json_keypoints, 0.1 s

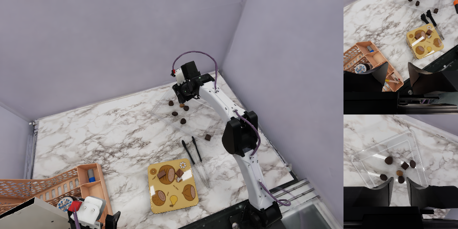R 599 -238 73, 55 17 -82, 31 -95 1, 39. L 194 172 208, 68 -45 -57, -55 -83 0, 64. Camera 125 -10 756, 50 -17 -85, -34 -94 -1
{"right": {"points": [532.7, -259.0, 171.3, 589.5, -210.6, 72.9, 607.8, -266.3, 73.6]}, "left": {"points": [111.4, 226.2, 276.0, 170.3, 136.9, 207.3, 216.8, 206.6, 207.7]}}

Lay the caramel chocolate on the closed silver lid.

{"right": {"points": [537.6, -259.3, 135.0, 591.9, -211.0, 35.3, 610.4, -265.7, 35.6]}, "left": {"points": [111.4, 226.1, 276.1, 169.9, 136.2, 207.5, 217.2, 207.1, 207.9]}}
